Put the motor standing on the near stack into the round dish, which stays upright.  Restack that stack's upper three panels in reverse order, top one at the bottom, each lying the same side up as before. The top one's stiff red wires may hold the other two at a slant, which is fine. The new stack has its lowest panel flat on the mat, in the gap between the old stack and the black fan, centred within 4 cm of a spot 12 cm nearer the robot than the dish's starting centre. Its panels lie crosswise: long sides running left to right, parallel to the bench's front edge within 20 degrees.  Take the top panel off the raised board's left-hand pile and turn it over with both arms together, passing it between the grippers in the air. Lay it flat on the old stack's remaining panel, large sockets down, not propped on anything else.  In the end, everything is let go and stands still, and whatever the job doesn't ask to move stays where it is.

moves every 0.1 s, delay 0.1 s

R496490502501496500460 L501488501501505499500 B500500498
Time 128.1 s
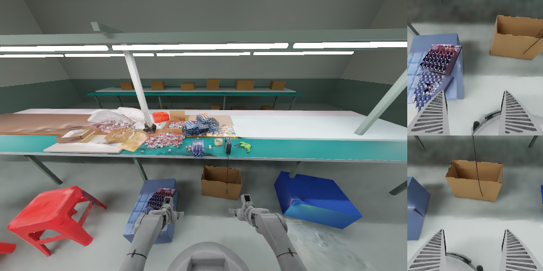C533 R558715347497587550600503501119e553609229 L447718344500588547600501499118e434608229 E500533

R492480504503492501460 L503477503503509498500
R486466504504486501460 L503461503505516498500
R482456503505481501464 L505450503506522497500
R480448505506478502472 L503441504507526497500
R479446505506477502493 L502438504507527498500
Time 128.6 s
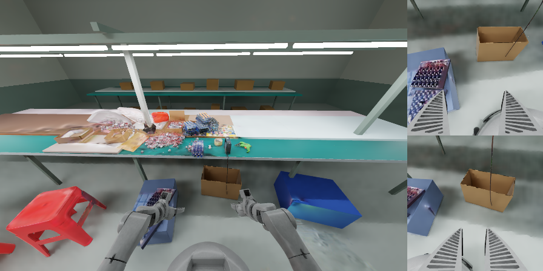C533 R550697351481582555596505527036e564609226 L451698347521583551595496469118e418601227 E500533

R478444506507477501500 L501436505508527498500
R477444507507477501500 L503435506508528498500
R474443507506478501500 L502438504507531499500
R472443506505479500500 L501440503506533500500
R467446502502481498500 L496446503505533502500
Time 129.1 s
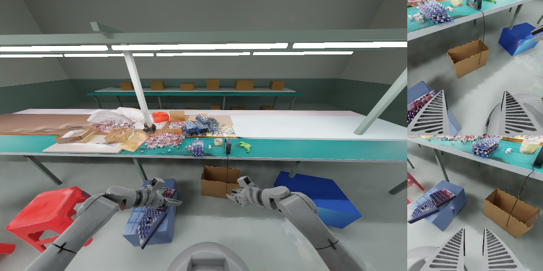C533 R537669353458575551579503561038e584606232 L454666348550576542567497426118e394584234 E500533

R465448500500483496500 L493451503504533504500
R461454496497488493500 L489458503504532506500
R460462493498490494500 L488462502503532507500
R476474499498497495500 L490476504502519504500e487461533
R482483498495501491500e541453583 L487477507503519506500e491461534
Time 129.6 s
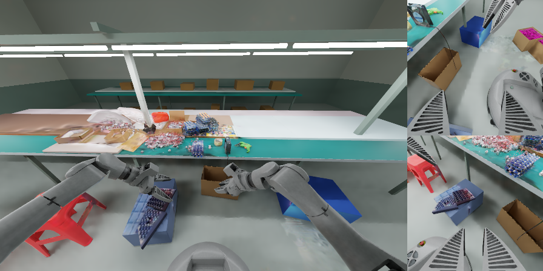C533 R517651349451579538564502577038e592603253 L453648347561578516522503402118e382564253 E500533

R480484492492504486500e523451599 L484479499502526509500
R478480488490504484500e510450602 L481470505503530510500
R480476486489504482500e500448604 L483470507503530509500e501437555
R487475486490503482500e499445597 L478466513505527509500e503429552
R493474489491503482500e504437593 L477463514505527509500e507428550
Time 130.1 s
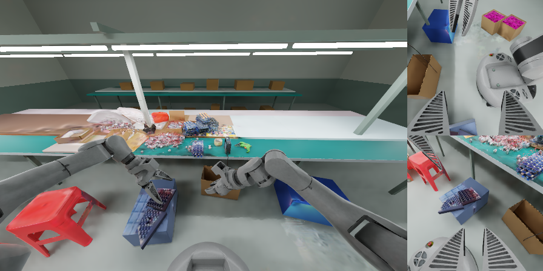C533 R503650345455583532563505577038e597593272 L449645340552585488478499402118e382546272 E500533

R506477496493504483500e508440577 L478463514505525508500e511430546
R517482505496505485500e511447558 L478462513505524508500e514432543
R522485513499505489500e512458539 L479464514505521507500e514439535
R514485522503504496500 L482466515506518506500e514448528
R503494509 L486470517506512504500e510462517
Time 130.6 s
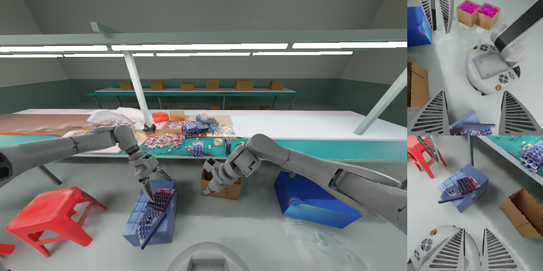C533 R504644344468590528566500575038e599579291 L444641338539588474452496412118e385530286 E500533

Re503495502 L494475520506505501500e505478507
Re503495502 L500487512503501500500
R500498502 L501496504
hold
hold
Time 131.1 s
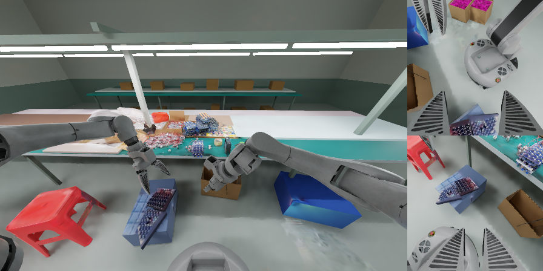C533 R505644344468591528566500575038e600577292 L443634343537590477448500414118e387522289 E500533

hold
B505500500
B510500501
B515499501
B519499500
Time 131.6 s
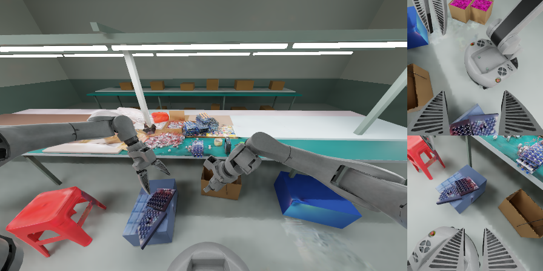C533 R504644345468591528566500575038e600577293 L443634343537590477448500414118e387522290 E500533

B521499500
B522499500
B523499501
B523499501
B523499501
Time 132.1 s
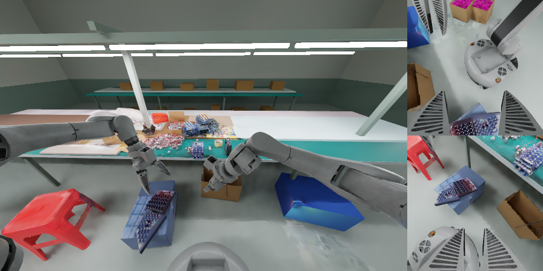C532 R505642344468591528565500576038e601575294 L443632342537590478450500414118e389520288 E500533

B523499500
B523498500
B523498500
B523498501
B523498501
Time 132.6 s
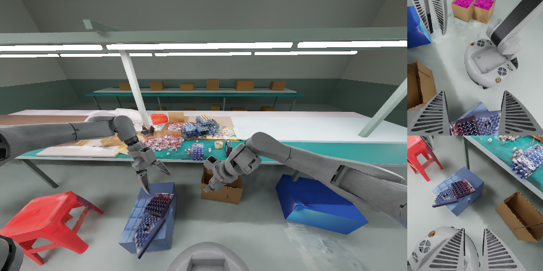C533 R502645344468591528566500575038e597578292 L440635342537590477449500414118e385523288 E500533

B523498501
B522498501
B522498500
B522498501
B522498501
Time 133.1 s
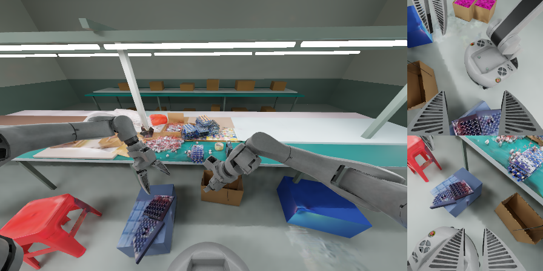C532 R504643346468591528566500575038e599576294 L442633344537590477448500414118e387521291 E500533

B523498501
B523498501
B523498501
B523498501
B523498500
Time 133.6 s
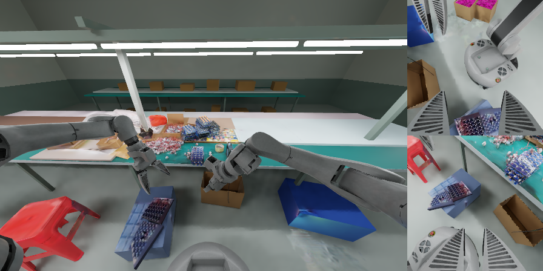C532 R505645344468591528566500575038e601578293 L443635342537590478449500414118e388523288 E500533

B523498500
B523498501
B523498501
B522498501
B522498501
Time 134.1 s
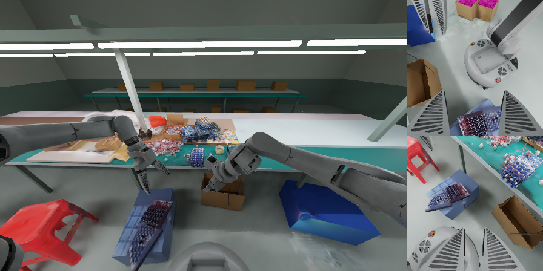C532 R508642344468591528565500576038e604575294 L446632341538590478450500413118e392520287 E500533

B522498501
B523498501
B523498501
B523498500
B523498500
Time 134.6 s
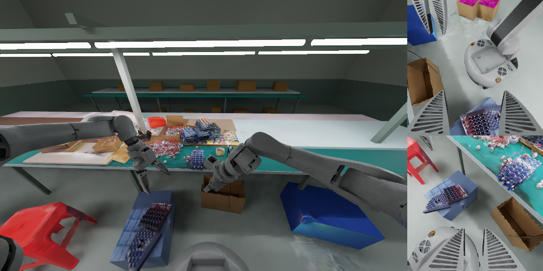C533 R504647343468591528566500575038e600579291 L442636341537590478449500414118e387524287 E500533

B523498501
B523498501
B523498501
B522498501
B522498501
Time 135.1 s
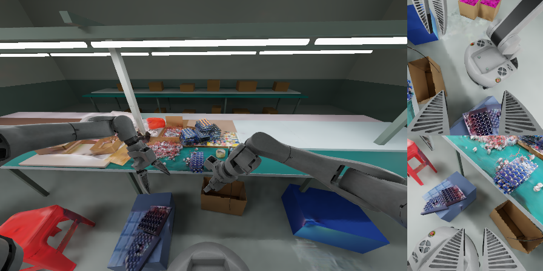C534 R504647342468591528566500575038e599580290 L442637341537590477448500415118e387525288 E500533

B522498501
B522498501
B523498500
B523498500
B523498501
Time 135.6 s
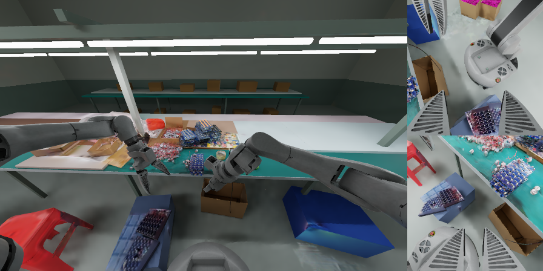C532 R501642348468591528566500575038e597574297 L439631346537590478449500414118e384519292 E500533

B523498501
B523498501
B523498501
B523498501
B523498501
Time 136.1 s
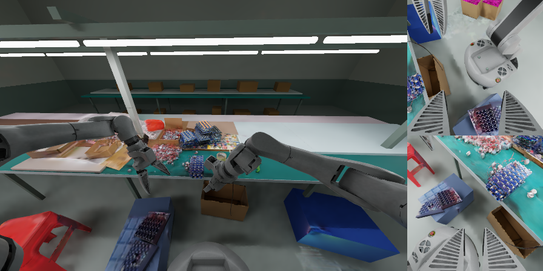C532 R506642348468591528565500576038e602575297 L444632346537590478449500414118e389520291 E500533

B522498501
B522498501
B522498501
B523498500
B523498500
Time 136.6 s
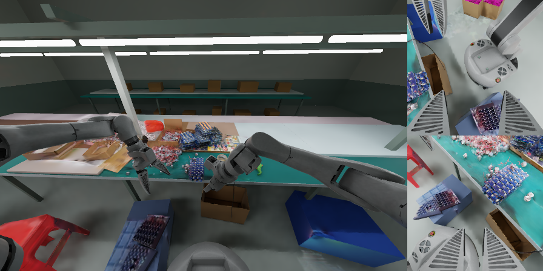C533 R506643345468591528566500575038e602576294 L444633343537590477449500414118e389521289 E500533

B523498501
B523498501
B523498501
B523498501
B523498501
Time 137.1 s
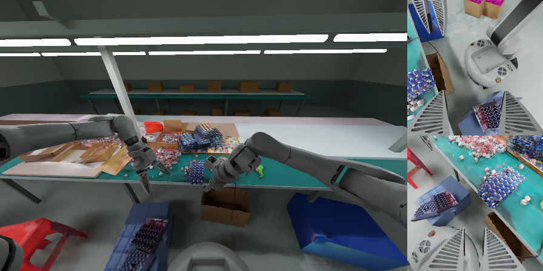C533 R507646344468591528566500575038e603579293 L445635343537590477449500414118e390523289 E500533

B522498501
B522498501
B522498500
B522498500
B523498501
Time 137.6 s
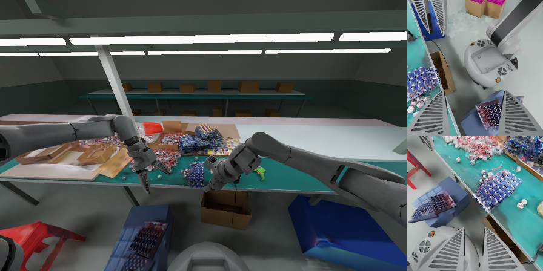C532 R503645349468591528566500575038e599578298 L441635348537590477449500414118e386523294 E500533

B523498501
B523498501
B523498501
B523498501
B523498501
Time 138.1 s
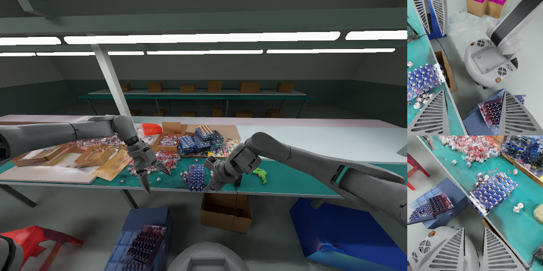C533 R505647342468591528567500575038e601580290 L443636341537590477448500415118e388524288 E500533

B523498500
B522498500
B522498501
B522498501
B522498501
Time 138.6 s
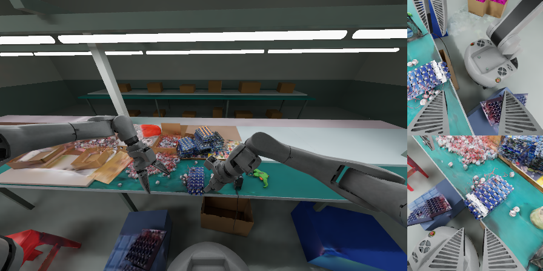C532 R504644351468591528565500576038e600577301 L442634348538590478450500413118e388522294 E500533

B523498501
B523498501
B523498501
B523498501
B523498500
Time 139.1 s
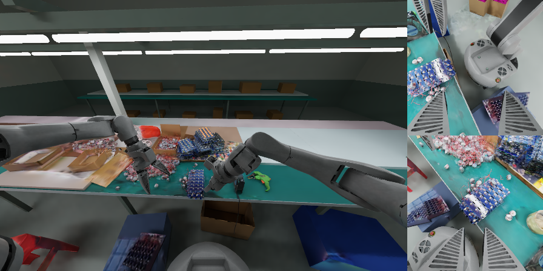C533 R504644339468591528566500575038e600576287 L442633337537590477449500414118e387521284 E500533

B523498500
B523498501
B523498501
B522498501
B522498501
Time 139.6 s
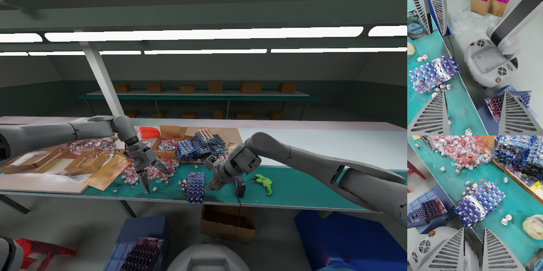C533 R504646345468591528566500575038e599579293 L442635344537590477448500414118e387524291 E500533

B522498501
B522498500
B523498500
B523498501
B523498501
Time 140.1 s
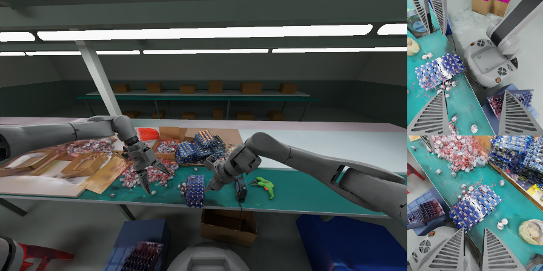C533 R503643339468591528565500576038e599575289 L441632338537590478449500414118e386520283 E500533

B523498501
B523498501
B523498501
B523498501
B522498501
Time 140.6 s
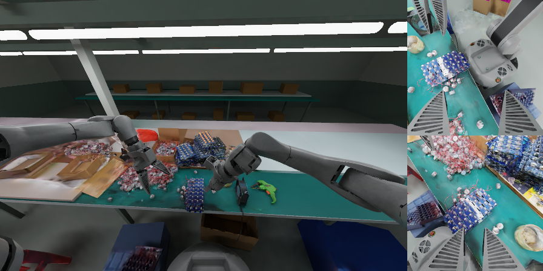C532 R508643346468591528566500576038e604576294 L446633344537590478449500414118e391521289 E500533

B517499500
B512499500
B508499500
hold
hold
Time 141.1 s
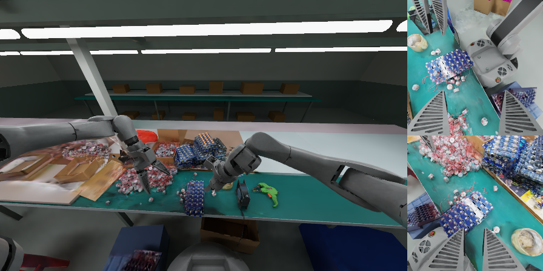C532 R506643350468591528565500576038e602576300 L444632347537590478450500414118e390520293 E500533

hold
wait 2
R493503506499500498500
R485506513497500496500
R472509522495499494500e458483539
R465511529494499492500e444474545
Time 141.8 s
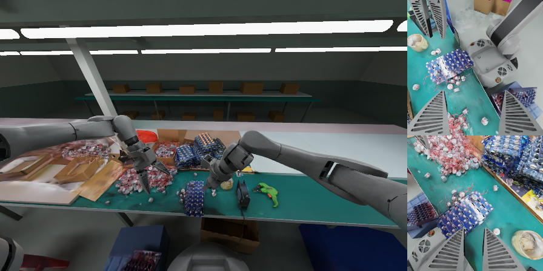C532 R502648353473594523565500576038e592573306 L444632347537590478450500414118e390520293 E500533

R462505535494500493500
R462504531494500493500
R468506522495499494500
R473506518497499495500e449472516
R482505511497499496500e464472512
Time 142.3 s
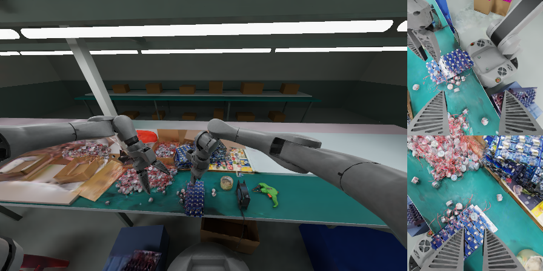C532 R486654365485598512565501576038e565563319 L444632347537590478450500414118e390520293 E500533

R485497517499500497500
R491496511
R497499501
hold
hold
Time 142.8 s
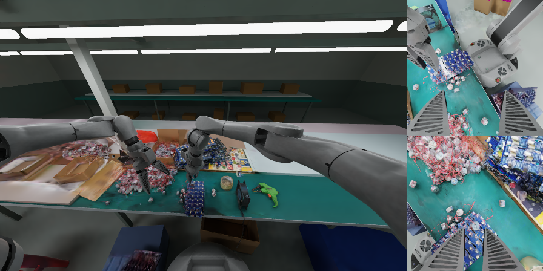C532 R483653368487598511566500576038e556558321 L444632347537590478450500414118e390520293 E500533

hold
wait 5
R499510502
R498520503
R495525500
R493525500e496502498
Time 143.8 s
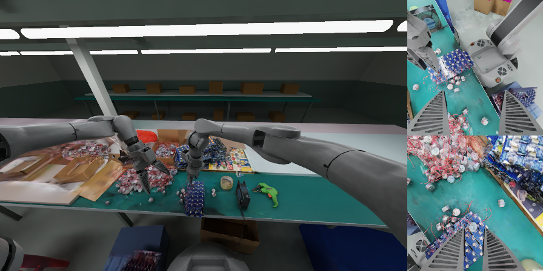C532 R484659370488599512565498576038e555559321 L444632347537590478450500414118e390520293 E500533

R493521500e498499500
R492511506
R494504504
R497501501
R497500500
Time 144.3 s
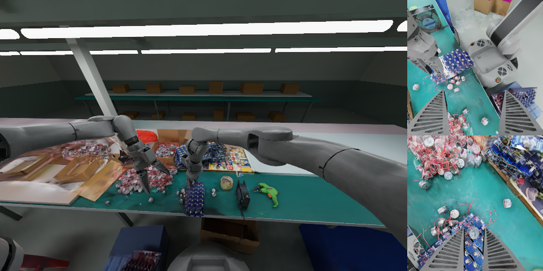C532 R482665370488599512565499576038e552559320 L444632347537590478450500414118e390520293 E500533

R498500501
R498500501
R498500500
hold
hold
hold
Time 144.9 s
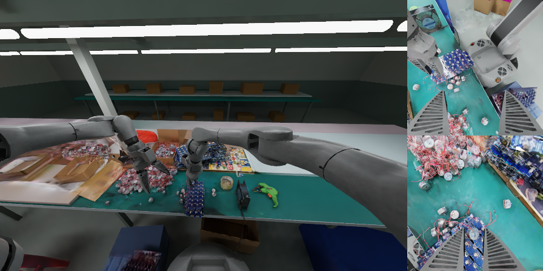C532 R482665370488599512565499576038e552559320 L444632347537590478450500414118e390520293 E500533

hold
R499500499500500501495
R499500499500500501495
R500499500500500500492
R499499500500500500492
R499499500500500500492
R500499500500500500492
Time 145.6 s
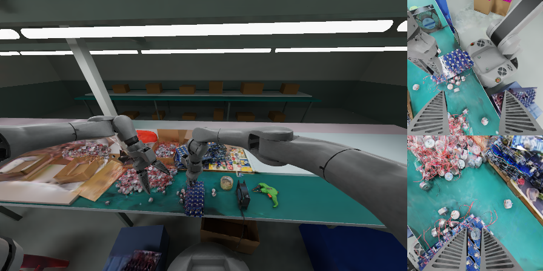C532 R482665370487598512565500576025e553559320 L444632347537590478450500414118e390520293 E500533

R500499500500500500492
R500500500500500500492
R500500500500500500495
R501500500500500500506
R501488500
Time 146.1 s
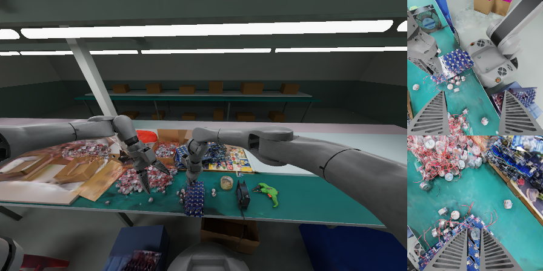C532 R482665370487598512565500576024e555559321 L444632347537590478450500414118e390520293 E500533

R501475500
R522473506501496500500
R544477510501492499500
R564488514501490499500e558476509
R571498515501489499500e562475504
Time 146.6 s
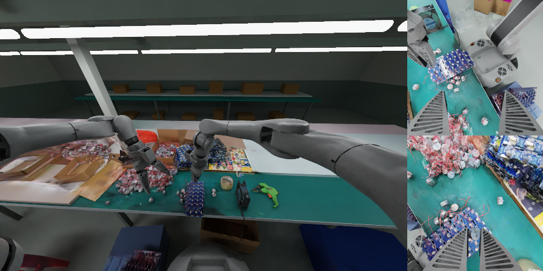C532 R495656370486599509557501582024e567553323 L444632347537590478450500414118e390520293 E500533

R572499517502490500500
R568498516501490501500
R562500513501491501500
R555499513501492501500
R544498511501493500500
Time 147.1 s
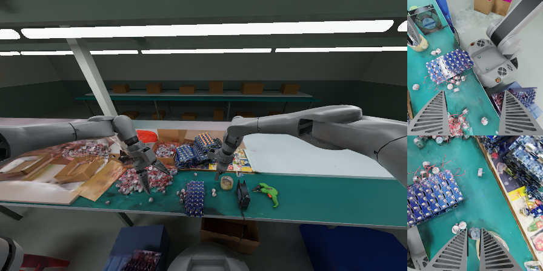C532 R527658376484598507542500591024e591544321 L444632347537590478450500414118e390520293 E500533

R536498510501494500500
R525498508501495501500
R520499506501496500500
R511499504
R504499502
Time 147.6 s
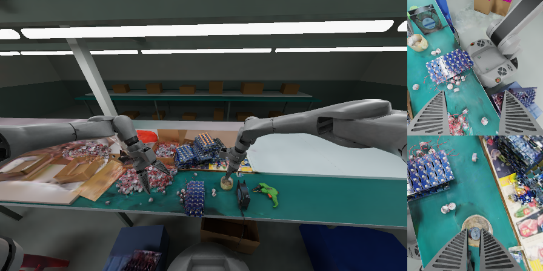C532 R539658378484598507535500594024e599541318 L444632347537590478450500414118e390520293 E500533

R501499502
R501499502
R502500502
R502500502
hold
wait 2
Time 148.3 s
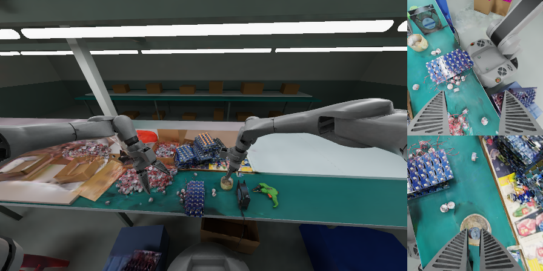C532 R539658379484598507535499594024e599541318 L444632347537590478450500414118e390520293 E500533

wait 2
R500510500
R501520500
R501528498
R501530497
R500528497
R500525497
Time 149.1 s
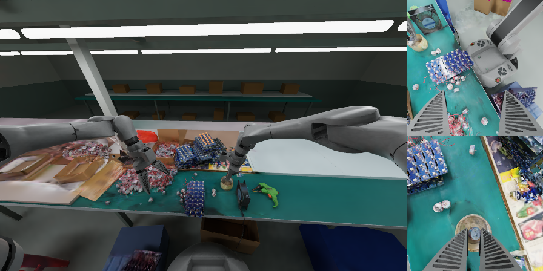C532 R539668380484598507535499594024e598546318 L444632347537590478450500414118e390520293 E500533

R499520497
R500518497
R500511498
R500506497
R500503498e500506498
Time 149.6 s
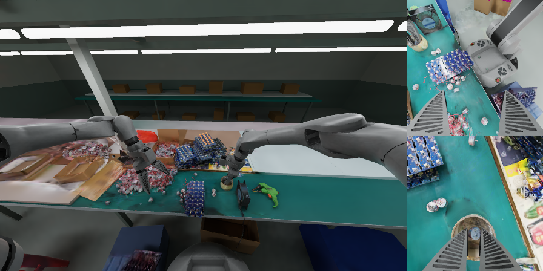C532 R539674380484598507535499594024e596550317 L444632347537590478450500414118e390520293 E500533

R500503498
R500503496
R500502496
R500501497
R500501497
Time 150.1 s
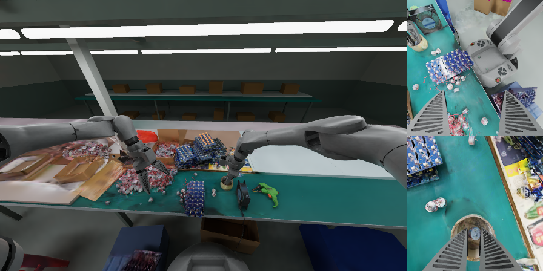C532 R539674379484598507534499594024e596551317 L444632347537590478450500414118e390520293 E500533

hold
hold
hold
hold
hold
R500500501500501501514 L500500500500500500489
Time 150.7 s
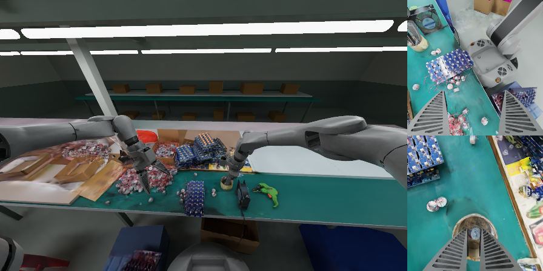C532 R539674379484598507535499594024e596551317 L444632347537590478450500414118e390520293 E500533

R500500501500501501508 L500500500500500500489
L500500500500500500495
hold
hold
hold
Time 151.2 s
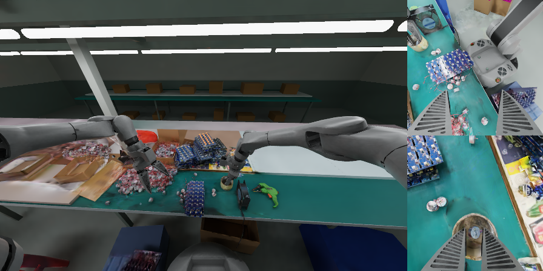C532 R539674379483598507535499594032e597549317 L444632347537590478450500414107e390520293 E500533

R499488500
R499476500
R503455503 L508504500502506501500
R505442504 L517508501504511502500
R518437507502498503500 L532513501507520503500e518491524
R531439510503497507500 L541517500509526504500e525490531
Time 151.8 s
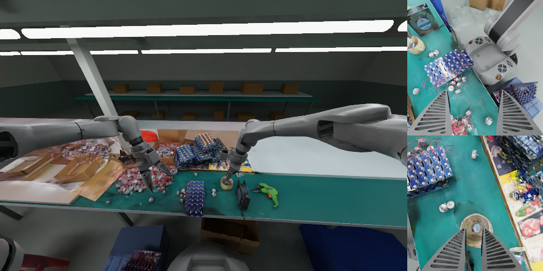C532 R540655378481598506534501594032e604542314 L449637346531592477439501421107e394520298 E500533

R549451515504496510500e547483465 L548512507512531505500
R555459516505495512500e545495459 L551516504512533505500
R553469512504496512500 L551519500510532505500
R549472512504496511500 L551519499510531505500
R542479509503496508500 L546517499509528505500e545495529
